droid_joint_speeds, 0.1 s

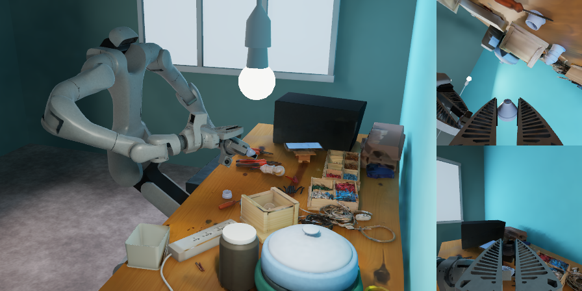R joints -64 -85 -55 -123 66 26 16, 501 -43 291, 53 85 0, 85 -53 0, 25. L joints 78 53 52 -102 103 26 23, 535 10 179, 68 -72 15, 67 52 -53, 41. Camera 1074 -1590 828, -36 87 -34, 92 39 0

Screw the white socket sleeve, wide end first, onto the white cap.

[0.00, 0.00, 0.00, 0.00, 0.00, 0.00, 0.00, 0.82, -0.20, -0.27, 0.03, 0.65, 1.44, 0.78, -0.18, 0.79]
